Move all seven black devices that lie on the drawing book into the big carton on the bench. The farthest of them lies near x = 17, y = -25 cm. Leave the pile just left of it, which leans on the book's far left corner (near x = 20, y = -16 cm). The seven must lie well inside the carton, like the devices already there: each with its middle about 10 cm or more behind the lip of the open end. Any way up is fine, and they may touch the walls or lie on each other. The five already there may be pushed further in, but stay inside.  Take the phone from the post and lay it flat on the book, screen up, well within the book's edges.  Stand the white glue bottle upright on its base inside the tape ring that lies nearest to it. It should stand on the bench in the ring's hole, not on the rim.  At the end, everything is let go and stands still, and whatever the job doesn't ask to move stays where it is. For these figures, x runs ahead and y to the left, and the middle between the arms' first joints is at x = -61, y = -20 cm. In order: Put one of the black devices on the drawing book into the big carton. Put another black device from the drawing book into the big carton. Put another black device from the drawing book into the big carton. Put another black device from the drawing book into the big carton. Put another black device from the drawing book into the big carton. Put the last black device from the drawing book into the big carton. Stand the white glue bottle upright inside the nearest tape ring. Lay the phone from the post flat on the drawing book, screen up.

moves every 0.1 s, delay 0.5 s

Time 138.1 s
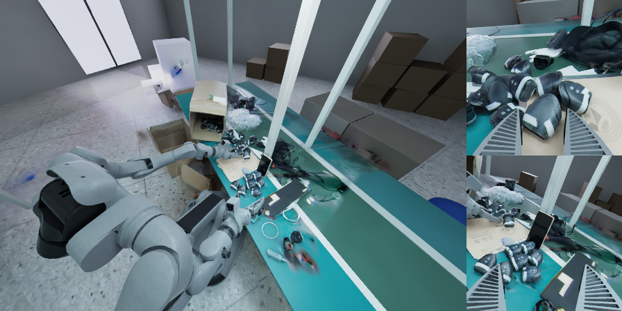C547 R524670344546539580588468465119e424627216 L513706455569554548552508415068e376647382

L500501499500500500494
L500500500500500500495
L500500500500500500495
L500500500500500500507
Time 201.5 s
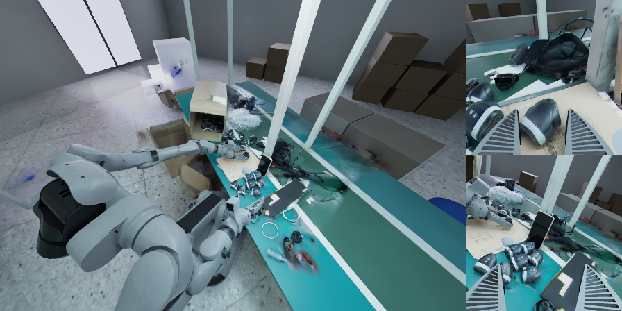C547 R524670344546539580588468465119e424627216 L528706450586546522521508403072e384637390

L500499500500500500494
L500500500500500500495
L500500501500500500495
L500500501500500500507
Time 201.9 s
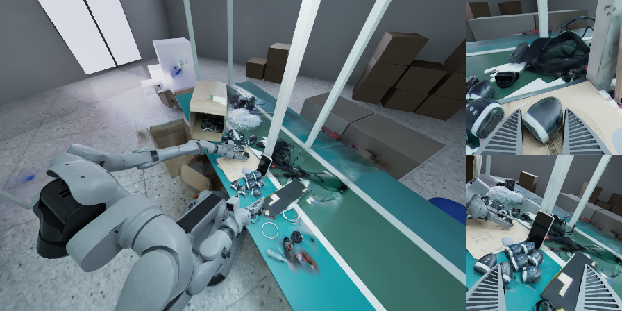C547 R524670344546539580588468465119e424627216 L527707450586546522522507403063e384637390

hold
hold
hold
L494488498
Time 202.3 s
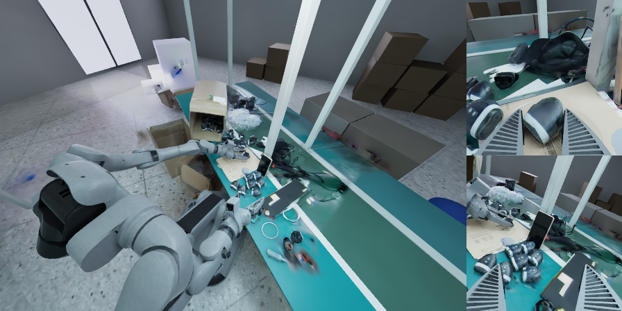C547 R524670344546539580588468465119e424627216 L528707449586546522521507403062e384637390

L488476496
L486472499
L489472501500499501500
L489480504500497501500
L486491505500496501500
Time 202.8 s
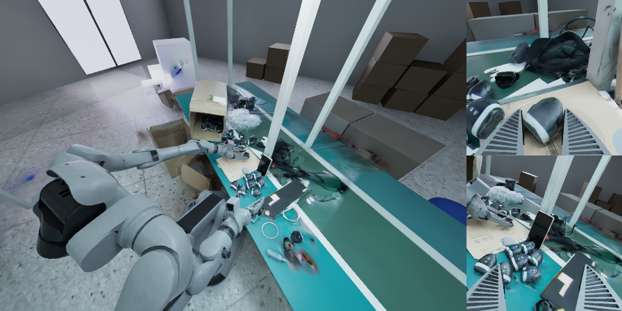C547 R524670344546539580588468465119e424627216 L528705449586546522521507403062e383637390

L485498504500495501500
L485498504500495501500
L487498503499496501500
L486501504499496501500
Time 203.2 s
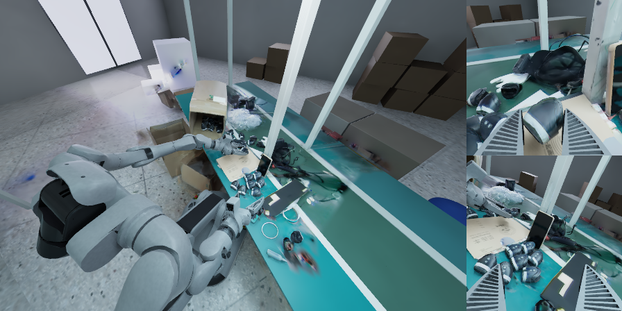C547 R524670344546539580588468465119e424627216 L524693449586546523522507403062e375635391

L484503505500495501500
L483504505500495502500
L484504504500495502500
L484504505500495501500
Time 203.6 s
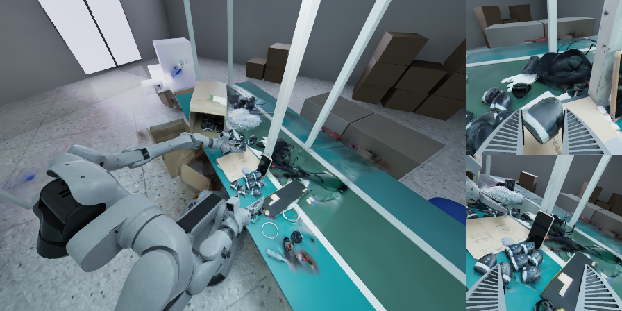C547 R524670344546539580588468465119e424627216 L519689451584546528528507404062e370636390

L484505504499495501500
L484504505499494501500
L485503504500495501500e493508491
L484505503500495501500
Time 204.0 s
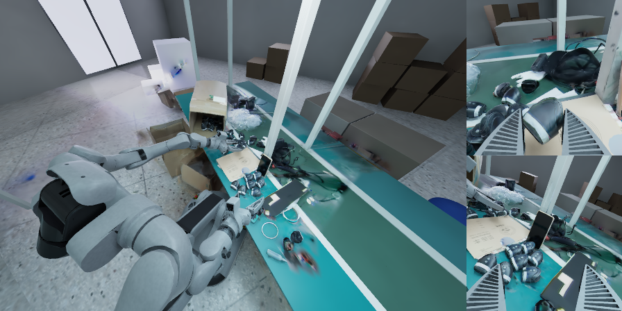C547 R524670344546539580588468465119e424627216 L514689454582547534535508407062e367637389

L485506503500495501500
L485505503499495501500
L485504504499495501500
L484505505500495501500
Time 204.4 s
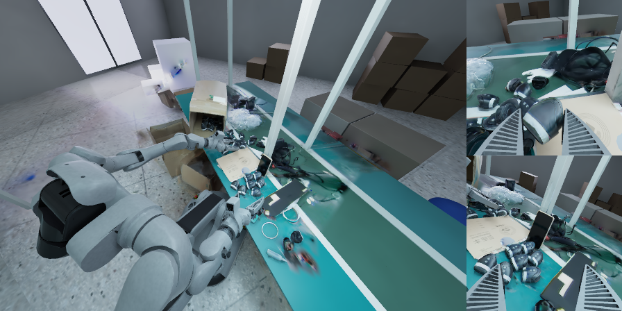C547 R524670344546539580588468465119e424627216 L508688457579547540542508409062e363639387

L484505504500495501500
L484504504499495501500
L485504504499495501500
L484504505500495501500
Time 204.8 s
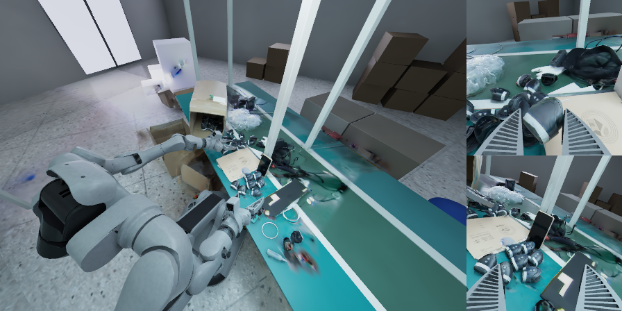C547 R524670344546539580588468465119e424627216 L503689459575547546548508413062e361641384

L485504504500495501500
L485504504499495501500
L485504503499495501500
L485504503500495501500
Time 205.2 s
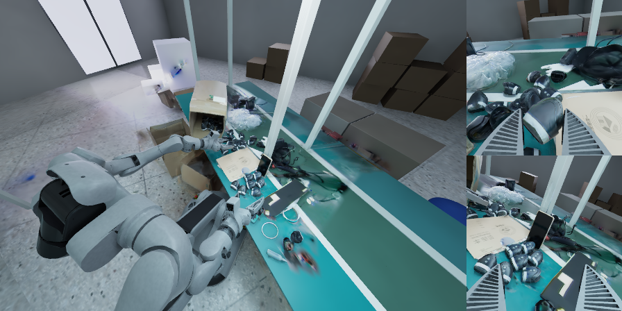C547 R524670344546539580588468465119e424627216 L497689461572548551554508416062e358643382

L486504503500495501500
L486504503499495501500
L486504503499495501500
L485504503499495501500
